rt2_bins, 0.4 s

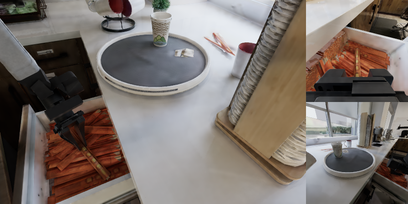R 323 -108 -113, 11 -79 -61, -99 -16 2, 19. Camera 300 -493 393, 46 56 -69, 79 -62 2

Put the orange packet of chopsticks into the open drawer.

0 128 128 128 128 128 128 112
